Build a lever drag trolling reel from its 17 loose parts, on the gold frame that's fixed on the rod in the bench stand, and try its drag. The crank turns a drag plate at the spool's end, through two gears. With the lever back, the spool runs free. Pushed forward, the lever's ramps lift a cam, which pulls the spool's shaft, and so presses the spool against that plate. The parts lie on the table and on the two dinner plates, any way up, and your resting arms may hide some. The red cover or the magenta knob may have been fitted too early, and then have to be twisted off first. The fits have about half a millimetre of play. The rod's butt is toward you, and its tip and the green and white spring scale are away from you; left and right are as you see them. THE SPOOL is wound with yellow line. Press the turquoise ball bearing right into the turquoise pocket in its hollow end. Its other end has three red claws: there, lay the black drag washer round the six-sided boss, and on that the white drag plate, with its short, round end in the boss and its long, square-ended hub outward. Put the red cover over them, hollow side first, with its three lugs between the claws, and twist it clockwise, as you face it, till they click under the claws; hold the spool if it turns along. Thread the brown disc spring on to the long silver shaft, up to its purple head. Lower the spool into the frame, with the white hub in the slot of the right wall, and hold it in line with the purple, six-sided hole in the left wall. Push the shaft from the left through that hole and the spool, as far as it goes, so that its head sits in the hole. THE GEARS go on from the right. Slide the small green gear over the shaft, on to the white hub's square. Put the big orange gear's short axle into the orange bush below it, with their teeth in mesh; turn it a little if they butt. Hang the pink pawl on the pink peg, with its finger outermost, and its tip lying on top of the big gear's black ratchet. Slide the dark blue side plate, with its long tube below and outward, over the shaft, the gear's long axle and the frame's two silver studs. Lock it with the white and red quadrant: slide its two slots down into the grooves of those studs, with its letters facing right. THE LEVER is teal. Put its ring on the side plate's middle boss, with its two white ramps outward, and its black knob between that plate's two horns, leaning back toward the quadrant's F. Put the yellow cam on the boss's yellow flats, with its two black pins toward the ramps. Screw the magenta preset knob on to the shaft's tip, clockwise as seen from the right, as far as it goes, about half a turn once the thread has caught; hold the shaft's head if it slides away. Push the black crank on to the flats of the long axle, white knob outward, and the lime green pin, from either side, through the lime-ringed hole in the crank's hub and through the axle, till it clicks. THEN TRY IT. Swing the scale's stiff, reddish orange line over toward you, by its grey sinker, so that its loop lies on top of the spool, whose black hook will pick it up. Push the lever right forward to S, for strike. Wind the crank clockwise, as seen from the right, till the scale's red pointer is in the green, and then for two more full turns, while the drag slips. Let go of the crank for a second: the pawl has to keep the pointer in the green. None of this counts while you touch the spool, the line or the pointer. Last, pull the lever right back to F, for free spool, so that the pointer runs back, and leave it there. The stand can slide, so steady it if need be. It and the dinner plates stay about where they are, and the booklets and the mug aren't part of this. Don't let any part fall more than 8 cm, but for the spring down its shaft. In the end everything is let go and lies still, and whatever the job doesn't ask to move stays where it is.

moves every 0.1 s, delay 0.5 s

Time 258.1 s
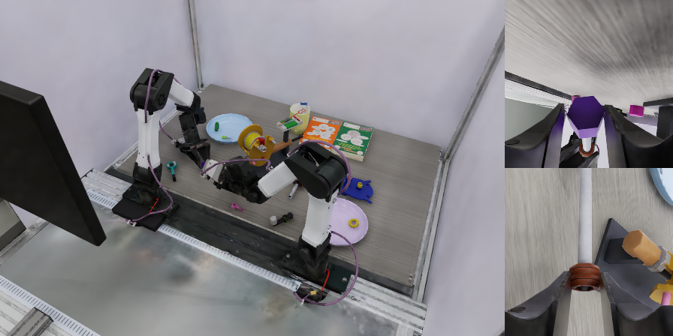C544 R480737480453545576540434564021 L459752508518586453579516559027

R495500505
R495500505
R495500505
R495500505
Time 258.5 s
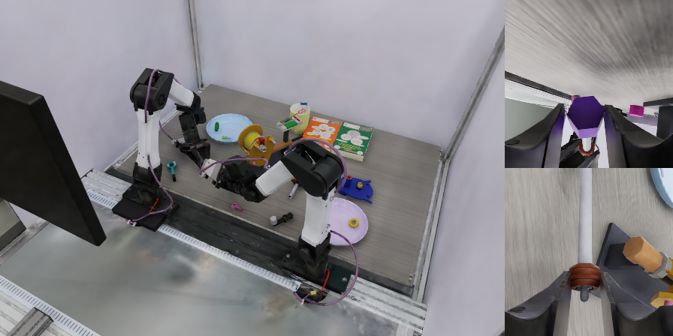C544 R478738482453545576540434564021 L459752508518586453579516559027

R496500504
R498499503
hold
hold
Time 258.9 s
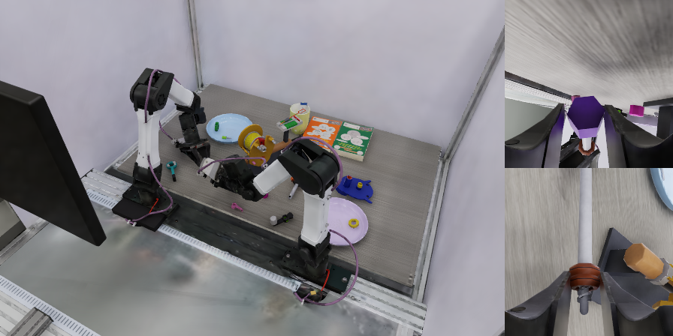C544 R477738483453545576540434564021 L459752508518586453579516559027

hold
R500499500501500500520
R500499500501500500520
R500499500501500500519
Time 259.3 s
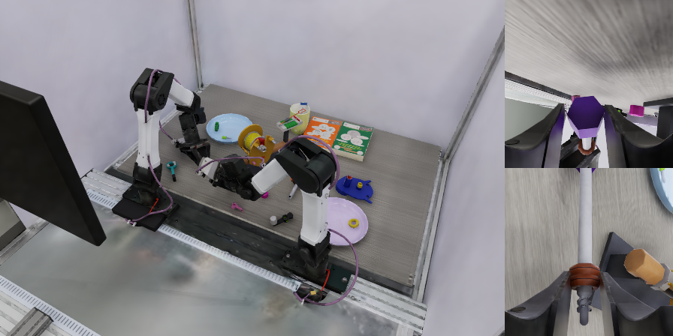C544 R476739484453545576540434564021 L459752508518586453579516559027

hold
R501502499
R501502499
R501502499
R501502499
